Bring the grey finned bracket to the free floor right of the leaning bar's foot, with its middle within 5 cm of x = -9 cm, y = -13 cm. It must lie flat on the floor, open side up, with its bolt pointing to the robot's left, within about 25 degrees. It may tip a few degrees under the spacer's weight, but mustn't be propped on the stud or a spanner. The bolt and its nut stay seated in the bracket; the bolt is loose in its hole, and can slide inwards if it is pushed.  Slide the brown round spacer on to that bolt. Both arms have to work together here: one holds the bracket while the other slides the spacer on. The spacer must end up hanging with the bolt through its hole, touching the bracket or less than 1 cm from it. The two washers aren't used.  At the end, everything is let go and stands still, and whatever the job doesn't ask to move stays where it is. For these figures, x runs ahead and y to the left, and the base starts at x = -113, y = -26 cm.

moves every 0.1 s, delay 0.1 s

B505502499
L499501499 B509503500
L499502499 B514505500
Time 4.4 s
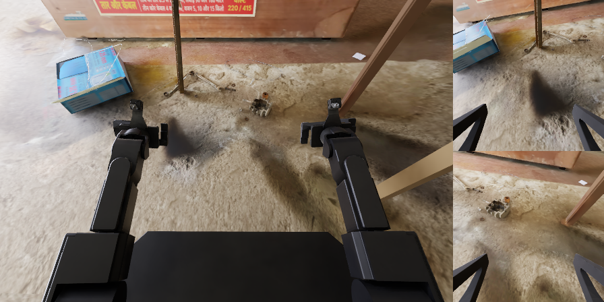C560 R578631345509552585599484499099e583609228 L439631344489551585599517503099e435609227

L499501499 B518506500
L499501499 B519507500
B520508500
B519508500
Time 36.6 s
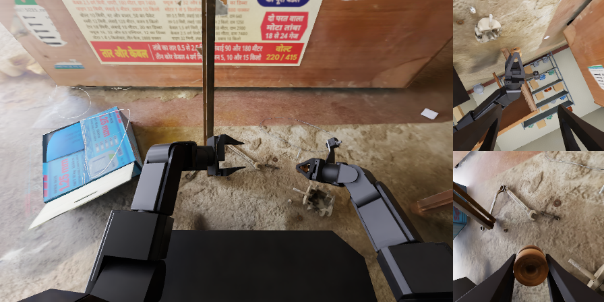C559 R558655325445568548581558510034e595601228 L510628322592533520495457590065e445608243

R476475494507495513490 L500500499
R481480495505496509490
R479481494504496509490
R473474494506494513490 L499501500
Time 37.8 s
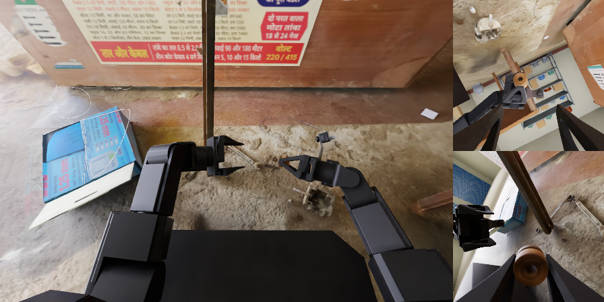C559 R535634320415531543549578539034e590603226 L509628322592532521495457590061e445608243

R470484500501498504490
R470484500501499503490 L499501500
R473485500502499503490
R477486499502498503490 L499502500
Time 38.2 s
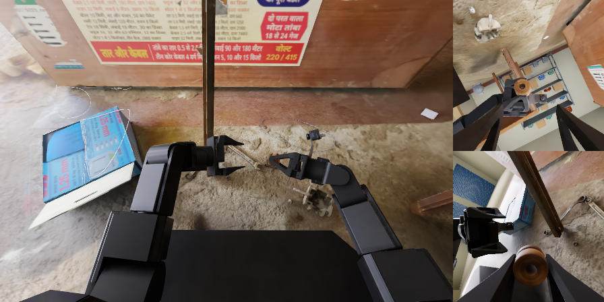C559 R528630321415529543547579539034e586605226 L509628322592532521495457590061e445608243

R481489499
R483490500 L498502500
R483489501 L498501500
R483488501 L499501500
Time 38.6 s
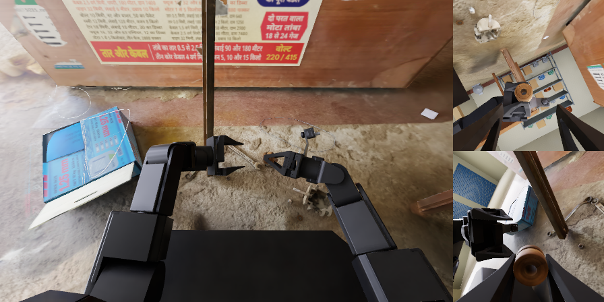C559 R525630321414529542546579539034e584605226 L509628322592533521495457590061e445608243

R483487502
R483487502
R485489501
R488490501
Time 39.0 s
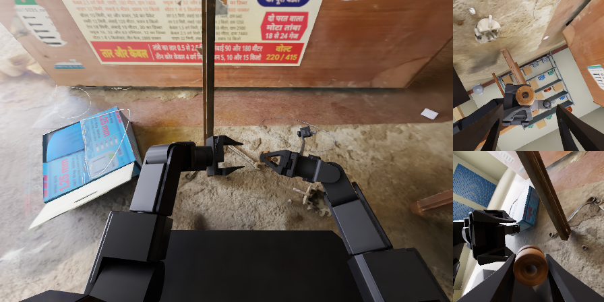C559 R522628321414529542546580539034e583606227 L509628322592533521495457590061e445608243

R491491501
R491491501
R491491501
R491491501
R493493501
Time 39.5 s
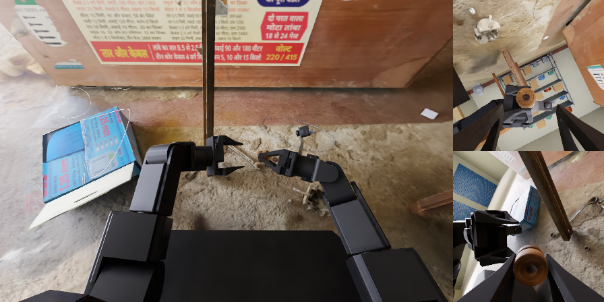C559 R521627321414528542545580540034e582606227 L509628322592533521495457590061e445608243

R497497501
hold
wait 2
L505500500500500500495
L511499500500500500495
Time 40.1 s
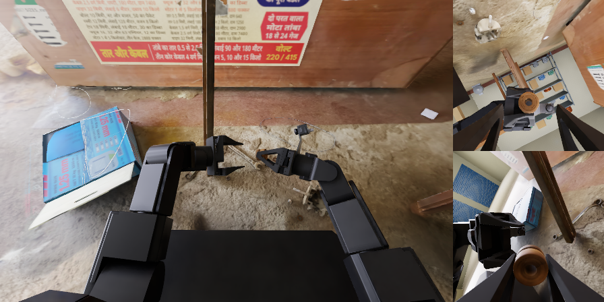C559 R520626321413527542545580540034e581606227 L509628322592533521495457590059e446608243

L520498499
L527495499
L522496498
L517498498
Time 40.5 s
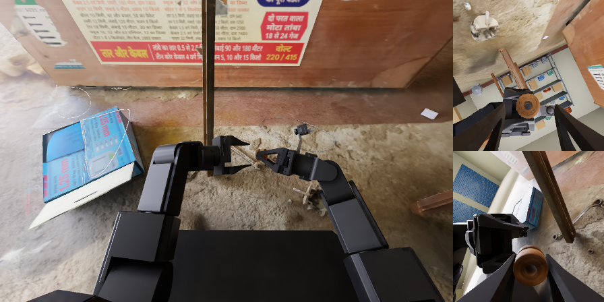C559 R520626321413527542545580540034e581606227 L515627322592532521494457590056e449608243

L515499499
L518498498
L515498498
L511499499
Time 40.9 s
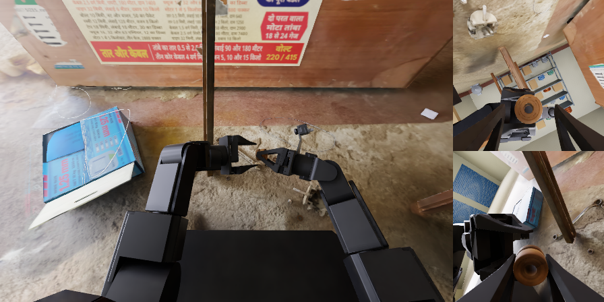C559 R520626321413527542545580540034e581606227 L519627322592532521494457590056e452608243

L510500499e502500503
L513499499e503500503
L510500498
L508501500
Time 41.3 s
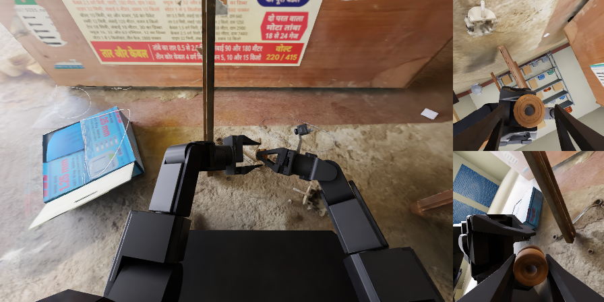C559 R520626321413527542545580540034e581606227 L522626321592532522494457590056e453608243

L510501500
L510500499
L507501499
L505501499499500500460
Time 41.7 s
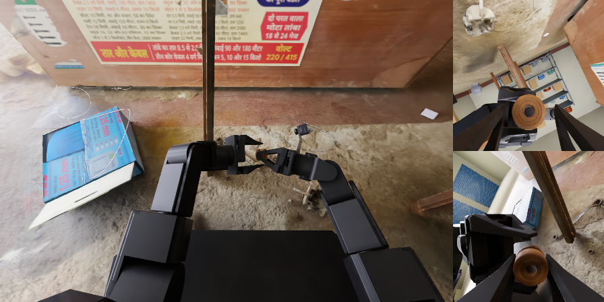C559 R520626321413527542545580540034e581606227 L523626321592532522494456590056e454608243

L504502499499500500460
L505501500500501499460
L505501500500501499467
L504501500500500499467
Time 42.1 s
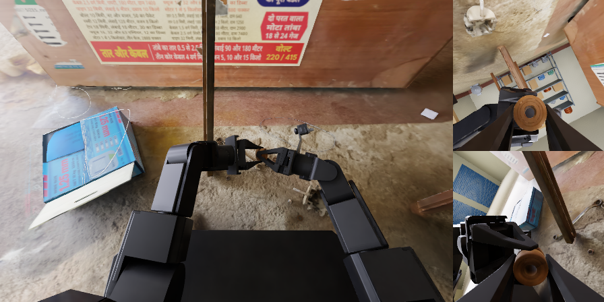C559 R520626322413527542545580541034e581606227 L523626321592532522494456590034e454608243

L504502499499500500467
L504501499
L503500499
R499501499 L503501499
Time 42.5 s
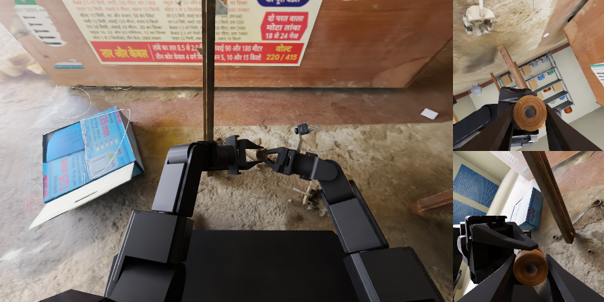C559 R520626322414528542545580540034e581606227 L523626321592532522494457590034e455608243

R499501499 L503500499
R499501498 L503501499
R499501498 L503500499
R499501499 L503501499
R499501498 L503501499
R499501498 L503501499
R499501498 L503501499
R499501499 L502501499
R499501498 L502500499
R499501498 L502501499
R499501498500500500522 L502500499
R499501499500500500522 L502501499
R498500499500500500520 L502500499
R499502499 L496501500
R500502499 L494502502
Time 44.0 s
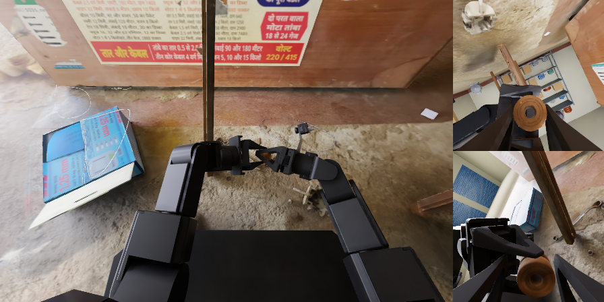C559 R520625322413527542545580541054e581606227 L525626321593532521494457590034e456608243

R500503499 L494502502
R500503499 L496501501
R500502500 L496501501
R500502500 L497501501
R506500497 L498502500
R512498494
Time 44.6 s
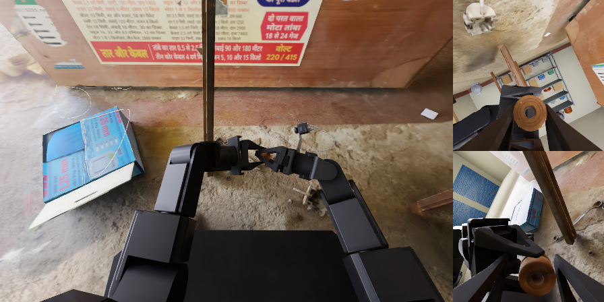C559 R520625322413527542545580541054e582606226 L525626321592532521494457590034e455608243

R526498488499501498500
R539499485498503496500
R535499490499503496500
R533505494496505494500 L494505500499500502490
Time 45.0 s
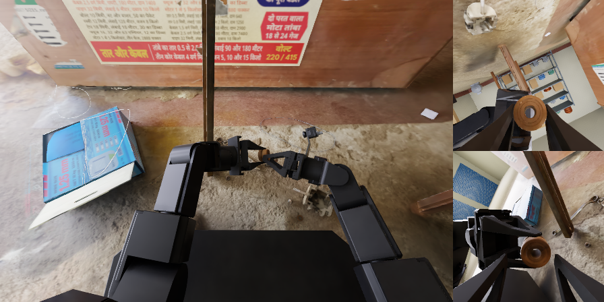C559 R528625317414530542547579539054e585605222 L525626321592532521494458590034e455608243

R535511494493507491500 L489510499497499503490
R530509493496505492500 L490508500498499503490
R530511493495505491494 L483513500496498505490
R530514495493507489494 L476520498493497508490
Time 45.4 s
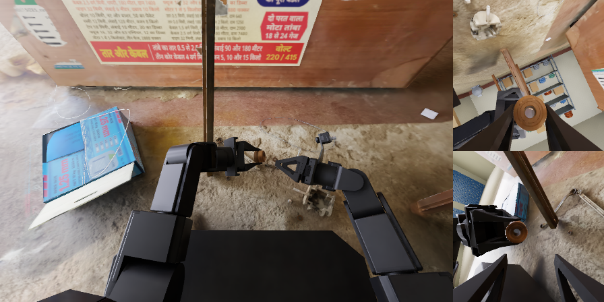C559 R535629315421542544557578528052e589603217 L521630320591537520496461592034e453608243

R530511494495507490500 L474520499494497508490
R530513493495506490500 L474519499495497507490
R531514494494506489500 L473522498493497508490
R532513494493506490500 L472524498492497509490
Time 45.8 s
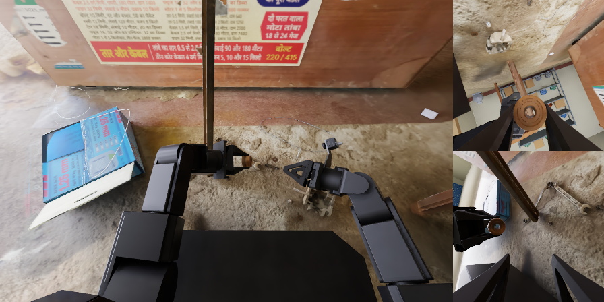C559 R544635312431556546569571515048e590602213 L510637320585549520497468595034e450608243

R532512494494507490500 L471526497492497509490
R532513494494507489500 L472525497492497509490
R531513493493506490500 L472524498493497509490
R532513494493506489494 L472522499493496508490
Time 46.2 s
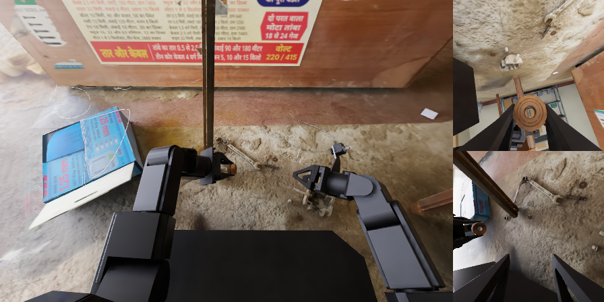C559 R552641310443569545578563502048e592601211 L499648318576563517497478597034e446608242

R533513494494507488494 L471523499492496509490
R531512493494507490500 L472521501493497508490e486498507
R533514492492507489500 L473522502493497508490e485497509
R537516492492508487500 L472526500493498510490
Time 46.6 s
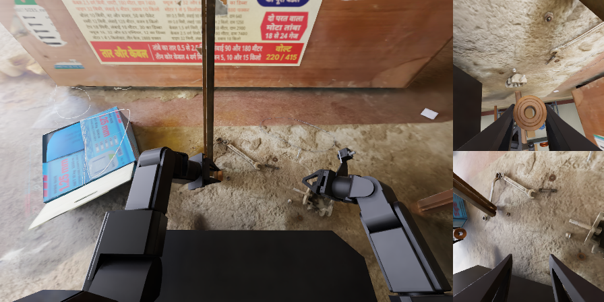C559 R562647307459581541586550488042e593601210 L488657317567573514494487599034e443608243

R529511495494506491500 L483520499494498507490
R529515492493506490495 L496518500496499503490
R537520491491508486495 L502519504497499502490
R527516492492505492500 L504514502497499502490
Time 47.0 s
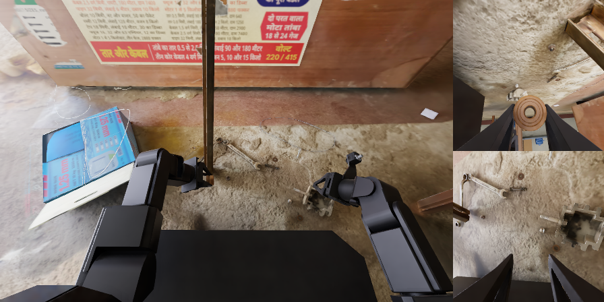C559 R572652305476590537590535475038e594600211 L483665316561579510492493599034e441607245

R527517492492505492500 L508509501
R535520492490507487500 L514507502
R527516495493505490500 L513505501
R527515497493505491500 L509501502
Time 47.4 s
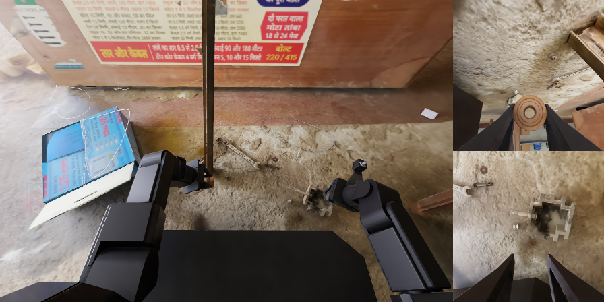C559 R580659301489595528591521465038e594600212 L484669316559580510491494599034e442607246

R534519493490507488500 L507498504
R527516496493505492500 L507498504e498499505
R523520498495504493500 L506499502e497499503
R524524497494504493500 L500501498
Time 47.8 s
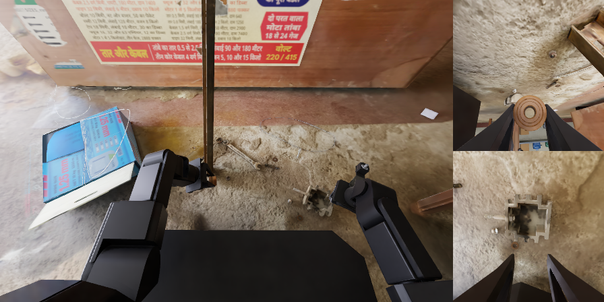C559 R588664300502598521590507457038e594601215 L487668317561579510492494599034e442607247

R519522498494504495500 L497502499
R513519500497502497500
R509519501
R507520500 L498501500
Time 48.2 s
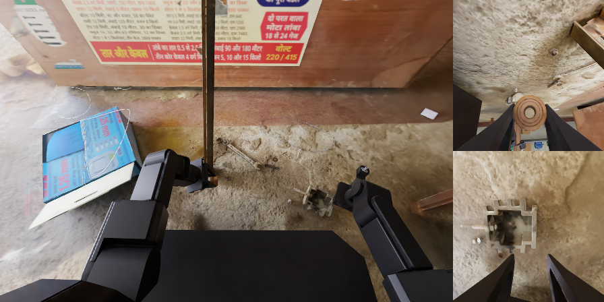C559 R593671300508598518589501455038e594601219 L486668317560579510492494600034e442607248

R504517500 L498501500
R501514500
R500511500
R501511500
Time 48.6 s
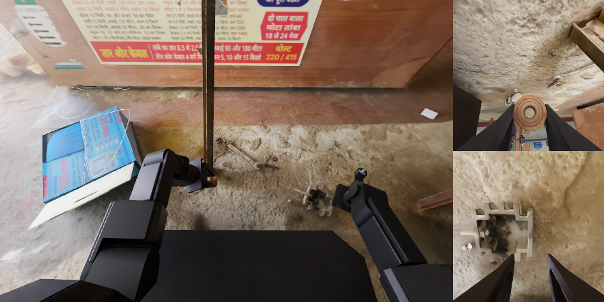C559 R594676300508598517589500455038e594601220 L486668317560579510492494599034e442606248

R501511501
R501511501
R500511500
R500508500
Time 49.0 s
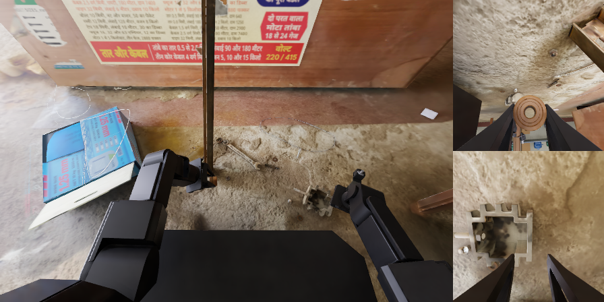C559 R595679301509598517589500455038e593602222 L486668317560580510492494599034e442606248

R499505500
R499503501
R500503501
R500503501
R500503500
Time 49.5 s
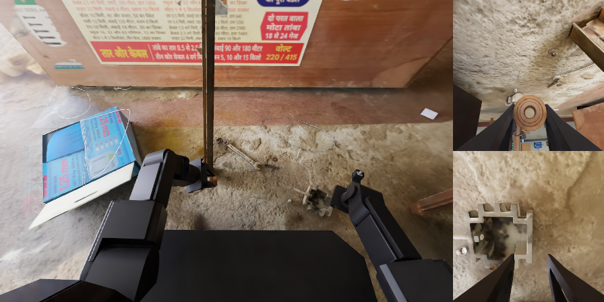C559 R595679301508598516589500455038e593602222 L486668317560580510492494599034e442606248

R500502500
R500502500
hold
hold
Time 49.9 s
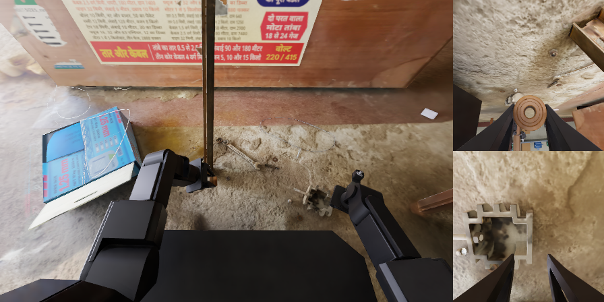C559 R595680301508598516589500454038e593602223 L486668317560580510492494599034e442606248

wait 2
R501507501
R502513502
R503520502
R503522502
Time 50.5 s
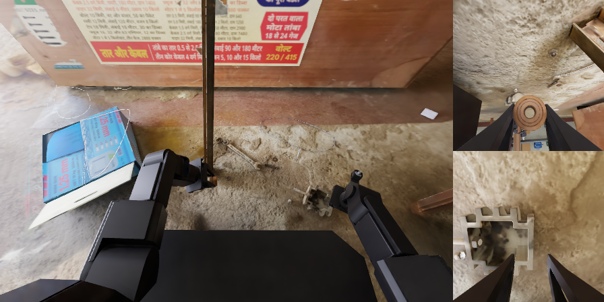C559 R595683302508598517589501455038e592602225 L486668317560580510492494599034e442606248

R502521499
R502514498
R502511497
R502510499
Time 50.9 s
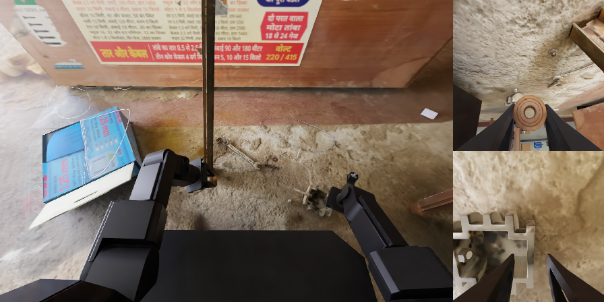C559 R596689303508598516589501454038e591603229 L486668317560580510492494599034e442606248

R501510501
R500510500
R501509499
R501506498
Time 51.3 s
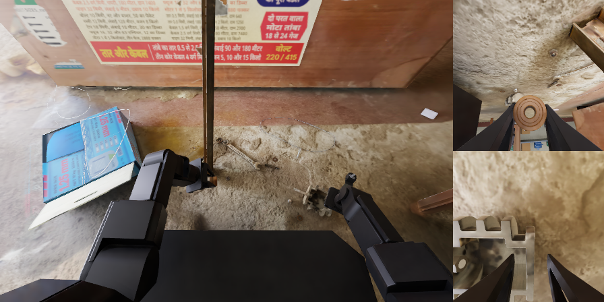C559 R596692303508598516589501454038e591603231 L486668317560580510492494599034e442606248

R501506499
R500507501
R500505501499500499462
R500503499499500499462
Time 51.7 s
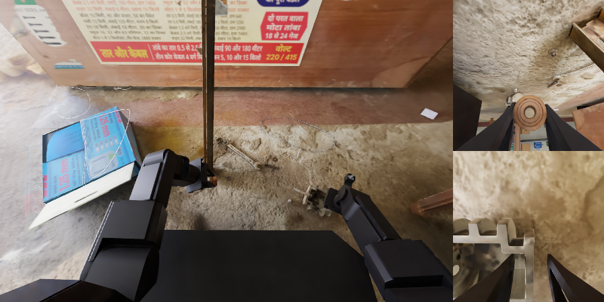C559 R596694304508598516589501454023e590603232 L486668317560580510492494599034e442606248

R500501499500500500477
R501501498500500500493
R501501498500500500493
R501501498500500500493
R501501498
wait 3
R501495501
R501491500
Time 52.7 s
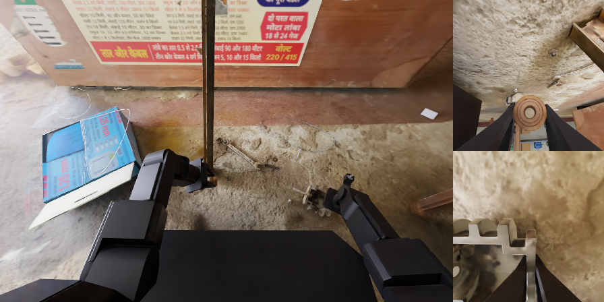C559 R596694303507599515589500454008e590603232 L486668317560580510492494599034e442606248

R498481504
R495472509
R483468519504499498493
R474469523504498498493
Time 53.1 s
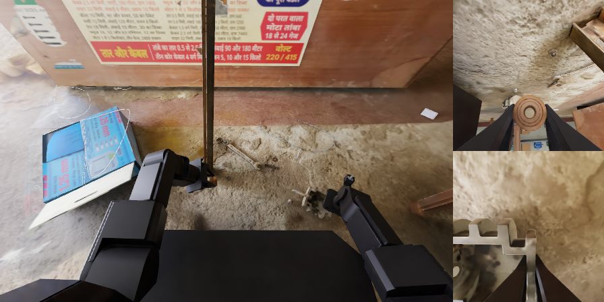C559 R594688301509599512588498453008e589603229 L486668317560580510492494599034e442606248

R463476526504495501493
R456483525504492502493
R468486522503494500493
R472488525504492499493
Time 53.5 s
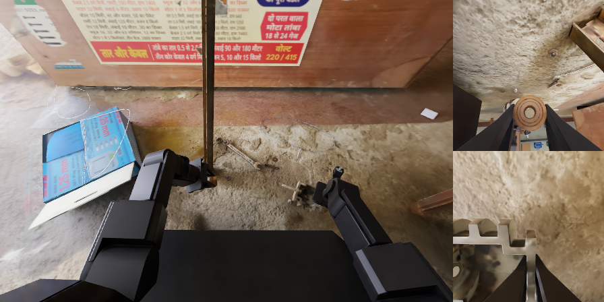C559 R580684306506599512591499458008e586605231 L486668317560580510492494599034e442606248

R469490527504488500493
R468492524503488500493
R466495522502488500493
R466498519501487500493
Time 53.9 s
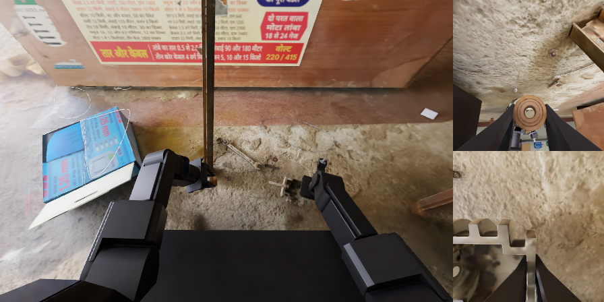C559 R569682312504599516596500473008e583605235 L486668317560580510492494599034e442606248

R470498517501489500493
R469498518502489500493
R467498520502487499493
R469498519501488499493
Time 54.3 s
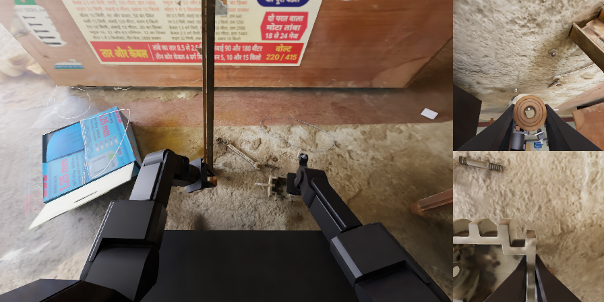C559 R557683316502599516599500489008e579605241 L486668317560580510492494599034e442606248

R467497520501488500493
R467497520501487500493
R470498518501489499493
R473498516502491499493
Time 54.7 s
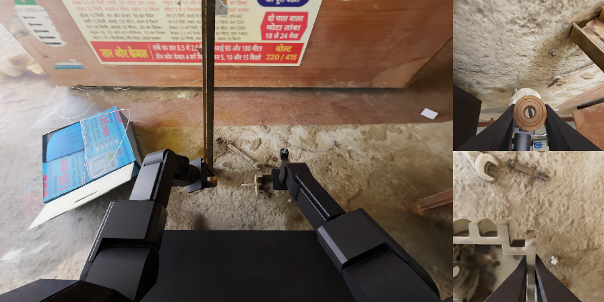C559 R545683321499599516600500506008e575605248 L486668317560580510492494599034e442606248

R477498514501491500493
R482498513501492500493
R486496514502494499493
R488496512502496499493
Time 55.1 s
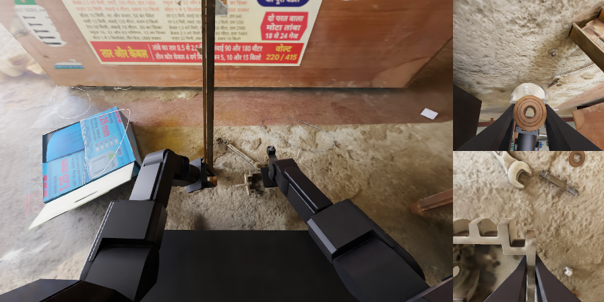C559 R538683324497599516599500516008e572604253 L486668317560580510492494599034e442606248

R488496510501497500493
R489496510501496500493
R491496511502496499493
R491496511502497499493
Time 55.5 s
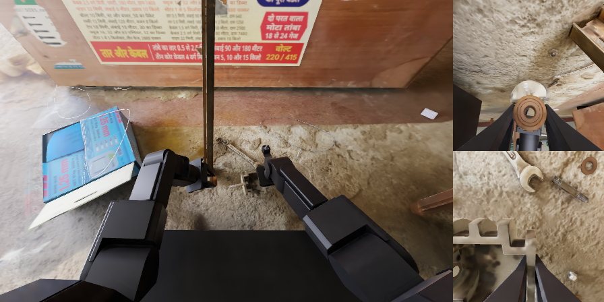C559 R535684325496599516598500520008e570604255 L486668317560580510492494599034e442606248

R490496510502497500493
R490495510502497500493
R494495510
R496495509
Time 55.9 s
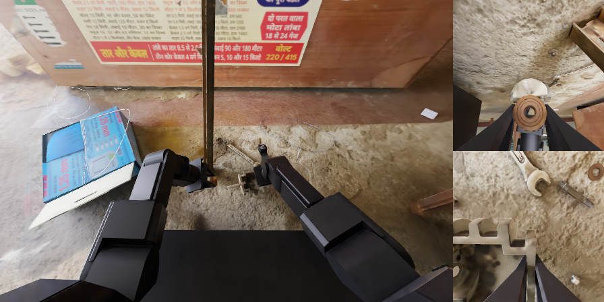C559 R533684326496599516598501522008e569603257 L486668317560580510492494599034e442606248

R497495509
R496495508
R496495508
R496495508
R497496507
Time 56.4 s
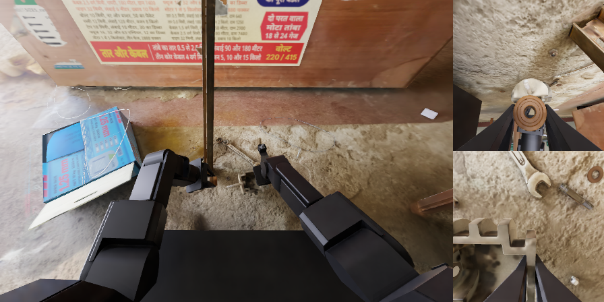C559 R532683327496599516597500523008e569603257 L486668317560580510492494599034e442606248

R499497505
hold
hold
hold
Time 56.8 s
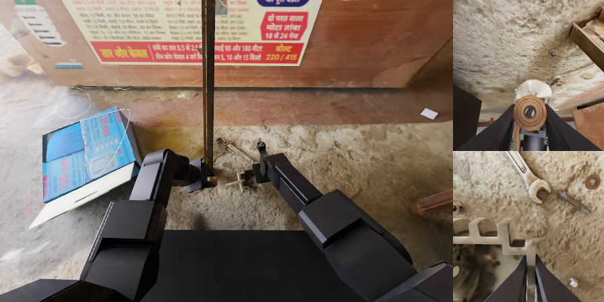C559 R532682328496598517597500523008e569603258 L486668317560580510492494599034e442606248

L502507500
L504512500
L505519498
L506520497
L506519496498502500490
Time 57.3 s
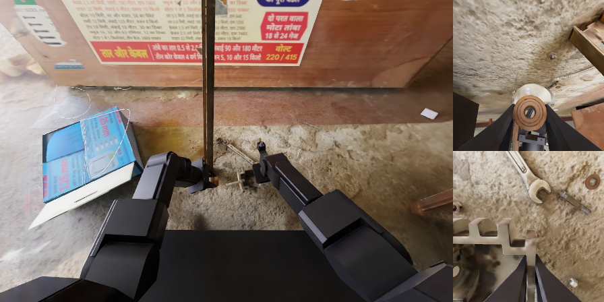C559 R532682328496598517597500523008e569603258 L487673318560579511491493599034e442606249

L504512497
L505509498
L505508500
L506509498
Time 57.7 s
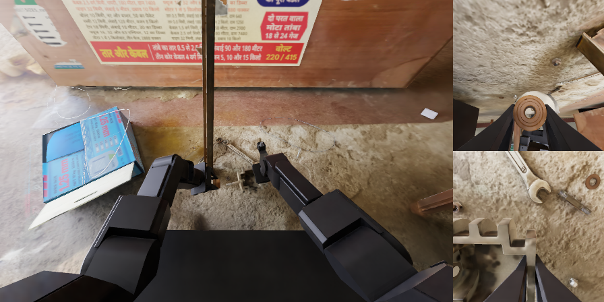C559 R532682328496598517597500523008e569603258 L488677318560579510492494600034e442605252

L507508499
L510506499
L511504499
L512504499
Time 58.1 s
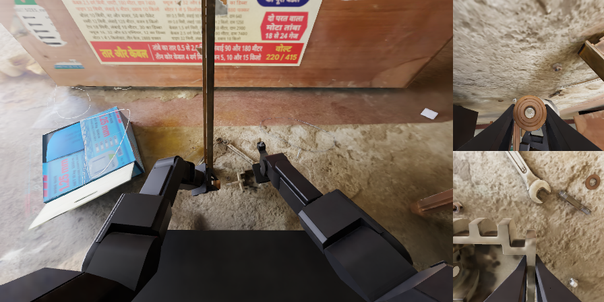C559 R532682328496598517597500523008e569603258 L489679318560580509492494600034e442605253

L510504499
L508502499
L507501499
L506501499
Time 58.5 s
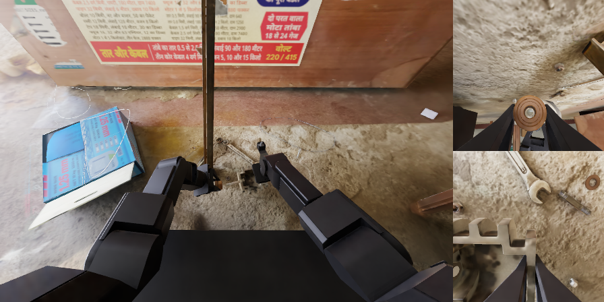C559 R532682328496598517597500523008e569603258 L490680318560580509492495600034e443605254

L506500499
L506500500
L503500500
hold
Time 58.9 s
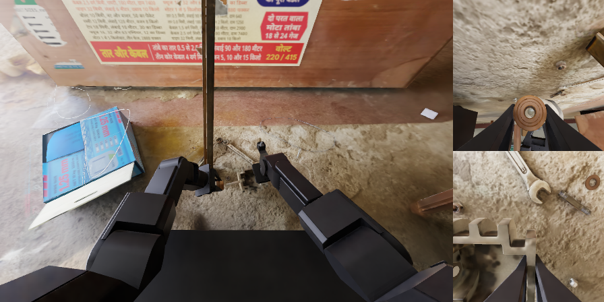C559 R532682328496598517597500523008e569603258 L491680318560579509493494600034e444605254

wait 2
L501501501
L502502501
L503502501
L505501501
L503501500
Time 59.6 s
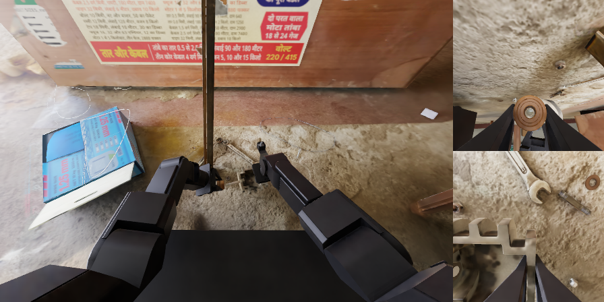C559 R532682328496598517597500523008e569603258 L492680318560579509493494600034e444605254

L502502500
hold
hold
hold
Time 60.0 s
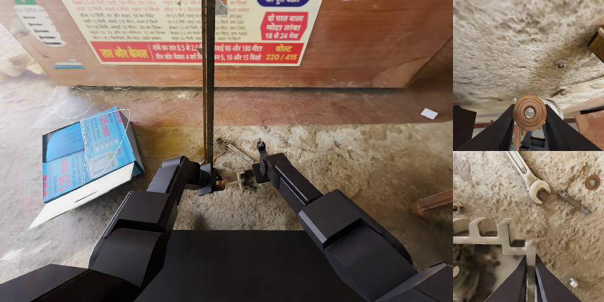C559 R532682328496598517597500523008e569603258 L492680318560579509493494600034e445605255

hold
L501501500
L502501500
L503501500
L503501500
L503501500
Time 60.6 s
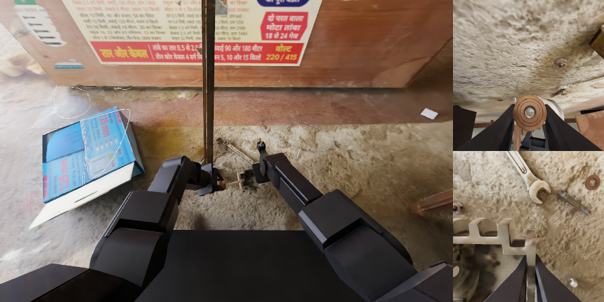C559 R532682328496598517597500523008e569603258 L493681318560579509493494600034e445605255

L503501500
L503501501
L503501501
L502501501
